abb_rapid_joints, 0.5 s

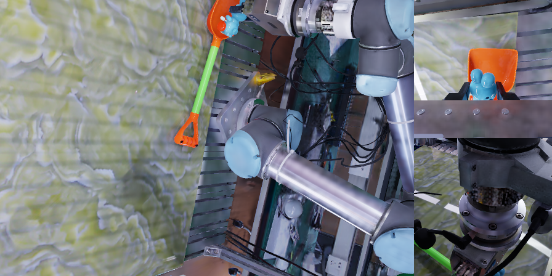R joints -64 -107 124 -106 -89 32, 256 -257 79, 0 1 -100, -99 11 0, 40. Camera 1079 -50 634, -81 10 -57, -58 -18 79
MoveAbsJ [-63.7,-107.3,123.8,-106.0,-89.5,32.4], vmax, fine, tool0;
g_MoveTo 39.9;

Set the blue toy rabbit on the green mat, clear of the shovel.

MoveAbsJ [-37.9,-93.2,114.6,-107.9,-79.4,54.4], vmax, fine, tool0;
g_MoveTo 0.0;
